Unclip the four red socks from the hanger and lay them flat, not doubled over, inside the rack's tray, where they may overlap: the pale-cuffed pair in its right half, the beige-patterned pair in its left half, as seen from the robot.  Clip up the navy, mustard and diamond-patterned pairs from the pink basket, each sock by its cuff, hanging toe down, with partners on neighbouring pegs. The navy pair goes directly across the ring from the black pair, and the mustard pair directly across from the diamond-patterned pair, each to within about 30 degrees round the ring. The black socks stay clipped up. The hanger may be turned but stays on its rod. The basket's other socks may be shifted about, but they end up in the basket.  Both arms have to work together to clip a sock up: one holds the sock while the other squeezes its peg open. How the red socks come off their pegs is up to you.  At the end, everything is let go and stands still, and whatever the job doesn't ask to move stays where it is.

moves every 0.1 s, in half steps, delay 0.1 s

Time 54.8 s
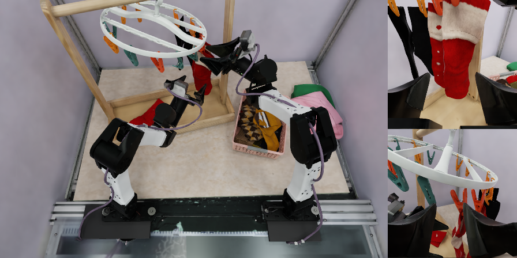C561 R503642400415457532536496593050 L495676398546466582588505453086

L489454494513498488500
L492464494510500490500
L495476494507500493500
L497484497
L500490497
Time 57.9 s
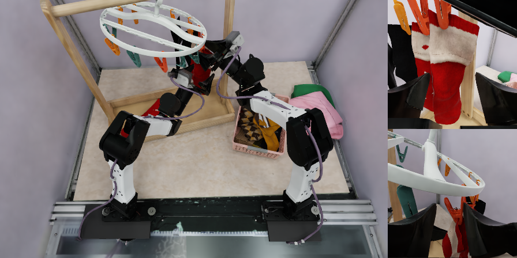C561 R498642407425458551559492580050 L503671406552459575582502444086

R501500501 L499494499
L499494499
L499494499
L499494499
L499494499
L499494499
L499496499
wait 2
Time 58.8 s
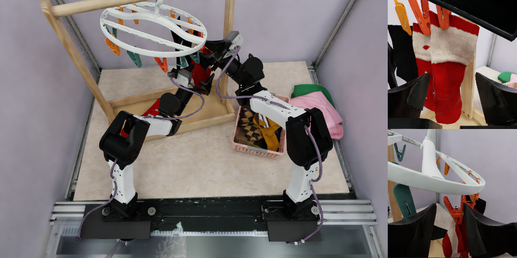C561 R498643408425459551559492580050 L503670406552459575582502444086

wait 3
L494500503
L491500505
L488500508
L488500508
L493500504
hold
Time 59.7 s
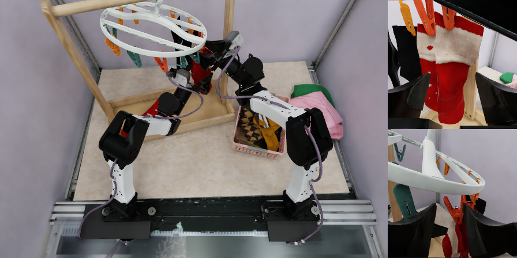C561 R498643408425459551559492580050 L501670407551458575583502445086

hold
L507498507
L511496515
L515496519
L514504517
L515522519493502504500
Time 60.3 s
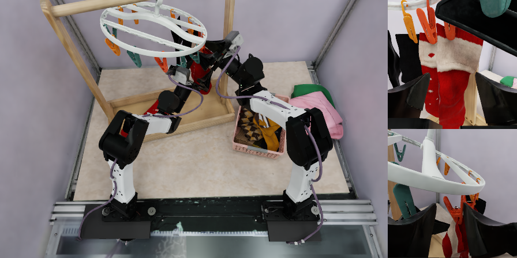C561 R498643408425459551559492580050 L501666408550455574583503445086

L516532520491502505500
L518530525493502504500
L519532526491502505500
L516534520490502504500
L514532515490502504500
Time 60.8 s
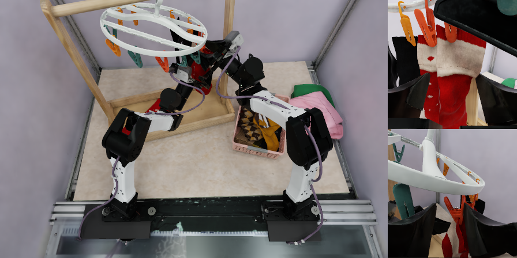C561 R498643408425459551559492580050 L503666410550454573583503445086

L510530510490502504500
L511528509491502505493
L511528509491502505493
L511528509491502505486
L510526507493502504486
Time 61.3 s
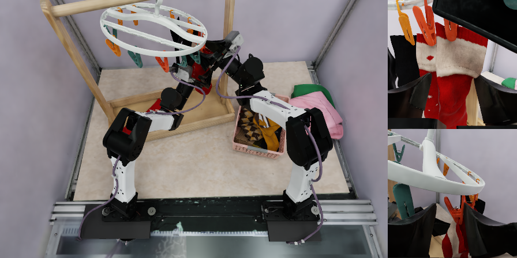C561 R498643408425459551559492580050 L503667411551456574583503445078

L507520504494502503486
L504510502496502501486
L503500500500502500486
L501496499501502499486
L501496499501500499486
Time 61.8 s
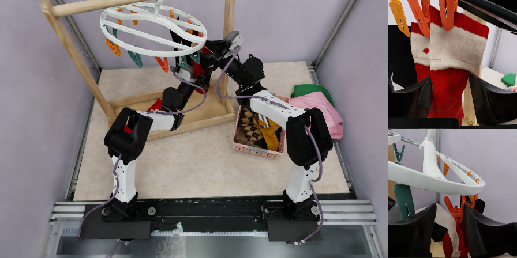C561 R498643407425459551559492580050 L504670412552459575583502444062

L500496497501500499493
L500496497500500500493
L500496497500500500493
L499496499
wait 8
R506498503503500500495
R514494506503500500495
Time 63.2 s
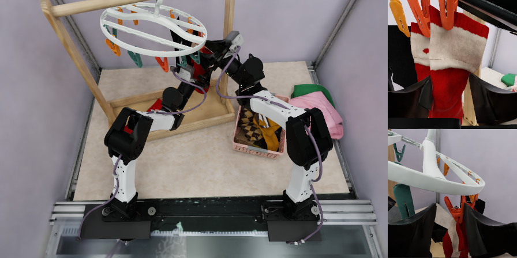C561 R498643408425459551559492580050 L504670412552459575583502444062

R517492509504502499482
R514488512506500497485
R511488509504502499475
R503492506503500497485
R500496503501500499488
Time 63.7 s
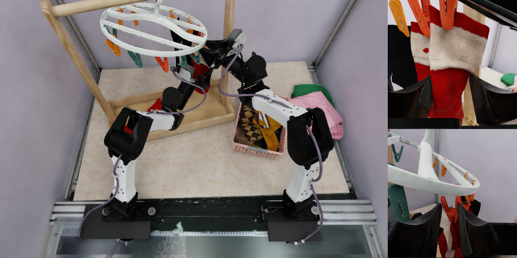C561 R501641409425458551560490580026 L504671412552460575583502444062

L499492499
R498502504 L499490499
R498502504 L497490497
R497502503501500499506 L497490497
R497504503 L497490497
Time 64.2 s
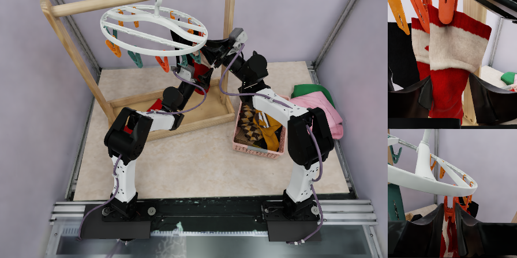C561 R501640409425458550559489580021 L504671412552461576583502444062

R498506504 L499512499
R500506503 L499530499
R500506503 L499536499
R500504500 L495550491497500503490
R500504500 L492566488491500505490
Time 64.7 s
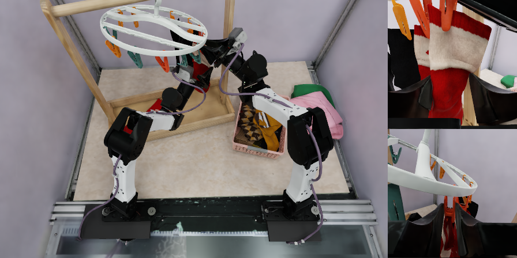C561 R501640409425458550560489580021 L504669411552457574583502444062

L491572487487500509490
L490570490484500509490
L492558491487500509490
L492540491490500507490
L490532490491498505490
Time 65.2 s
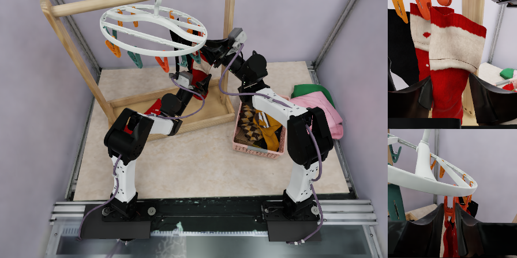C561 R501641409425458550559489580021 L503677408553462576582502443062

L489528488491498505490
L489526491493500507490
L492524494494500505490
L494522500494498505490
L496524501494498505490
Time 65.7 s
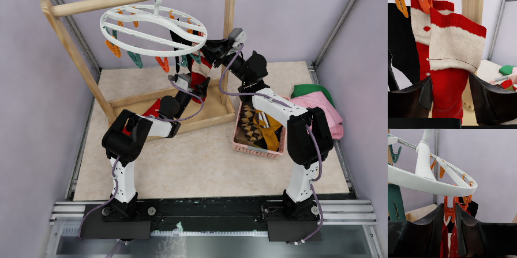C561 R501641409425458550560489580021 L501678406553464576582502443062

L496522501494498505490
L496522501494500505490
L496520501496500504490
L497512503
L497506503
